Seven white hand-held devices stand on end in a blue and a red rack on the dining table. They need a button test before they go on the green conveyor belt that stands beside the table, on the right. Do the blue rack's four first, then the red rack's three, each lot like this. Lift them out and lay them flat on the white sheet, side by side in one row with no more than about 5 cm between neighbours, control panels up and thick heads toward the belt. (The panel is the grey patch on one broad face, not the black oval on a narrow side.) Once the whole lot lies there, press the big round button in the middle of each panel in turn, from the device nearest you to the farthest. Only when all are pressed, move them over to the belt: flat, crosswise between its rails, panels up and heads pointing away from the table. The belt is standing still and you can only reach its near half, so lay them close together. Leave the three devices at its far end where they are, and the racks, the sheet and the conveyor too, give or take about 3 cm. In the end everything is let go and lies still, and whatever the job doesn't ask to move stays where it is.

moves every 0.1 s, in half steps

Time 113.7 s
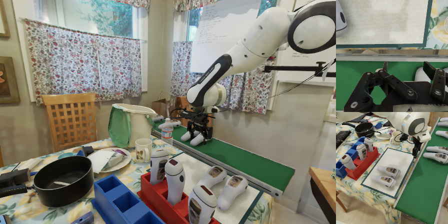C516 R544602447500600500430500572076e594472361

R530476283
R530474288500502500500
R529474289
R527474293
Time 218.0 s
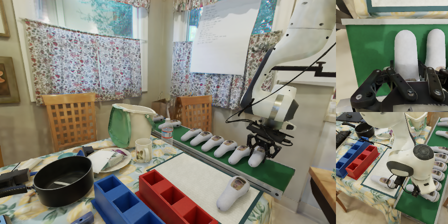C516 R608605420490599509434487574051e618445361

R493514505
R496506507
R498500508
R501496507
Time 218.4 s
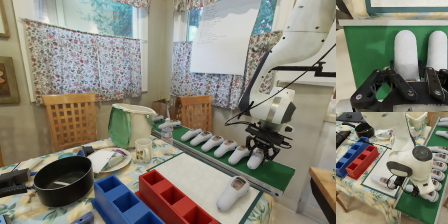C516 R608607420490599509433487573051e617447363

R501496507
R502496505
R501498503
hold
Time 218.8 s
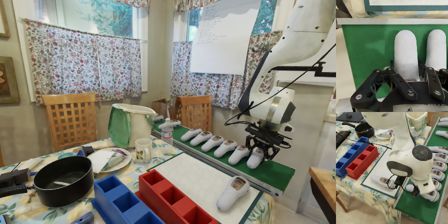C516 R608607420491599510433487573051e617447363

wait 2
R499512502500502500490
R498526504500504500490
R498534504
R498538504498504499490
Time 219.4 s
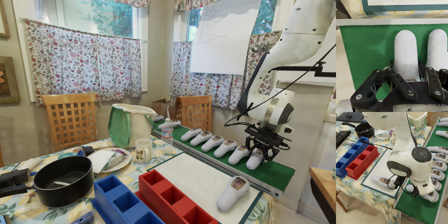C516 R607609420490599510434486574051e616448364

R500532504
R499522506
R498512504
R496506503
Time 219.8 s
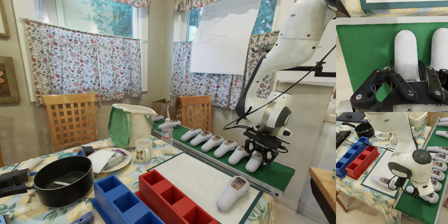C516 R607612421491599509435487575051e614451366

R497502501
hold
R500502500500502500514
R502502501500502500514
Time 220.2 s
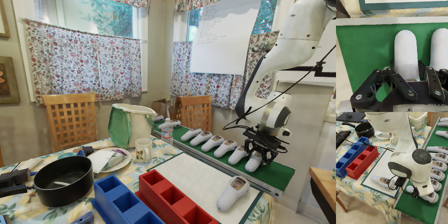C516 R607612421491599510435487575054e614451366

R502502501500502500514
R500502500500500500508
R499504497
R500504496
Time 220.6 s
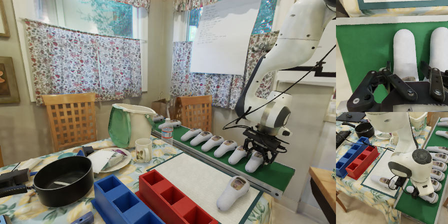C516 R607612421491599510436487575065e615451367

R500504496
hold
hold
hold
hold
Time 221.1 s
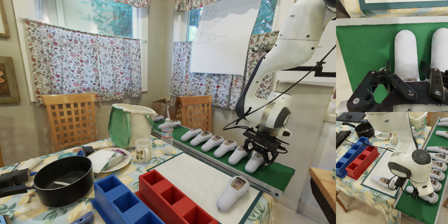C516 R607612421491599510435487575065e614451367

R503496499500500500511
R504492497500500500511
R505482494500500500508
R506472492
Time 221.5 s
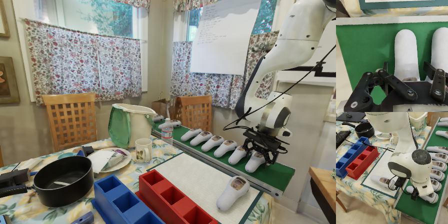C516 R608612421491599510435487575076e615451367

R507460490
R506448488
R506424480
R501406469
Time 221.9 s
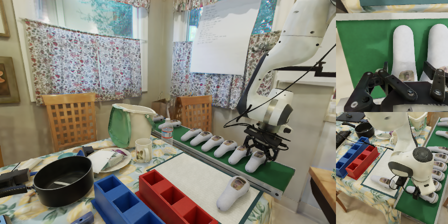C516 R609608423493599512435486575075e616448364

R474416441496500500500
R449432412493500501500
R415456377489498499500
R393474354488498498500
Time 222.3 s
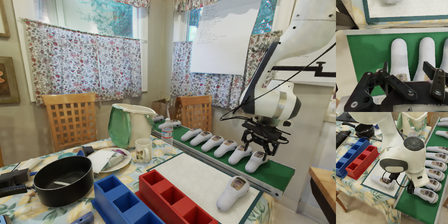C516 R600600415493599511434487574075e616442353

R379486342487498495500
R376490340488498494500
R378492344486498493500
R384492347487500491500
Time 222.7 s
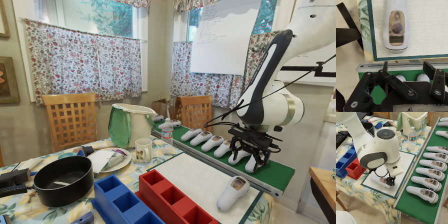C516 R579599393495600507431491572075e609440339

R395494360487500491500
R403496375489500490500
R428496408491500491500
R449498437492502489500
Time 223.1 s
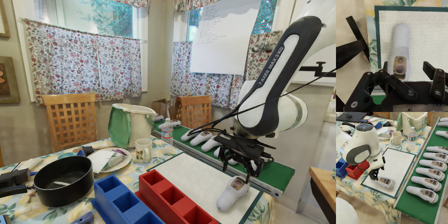C516 R563599375496600502429496570075e606440327

R480506469494504490500
R499512488496504491500
R510510498497504492500
R511508497497504494500
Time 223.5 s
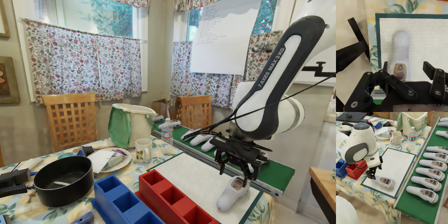C516 R560600372498600502429497570075e605441325

R509504496497504494500
R507500495496504495500
R507500495496504495500
R507500495496504495500
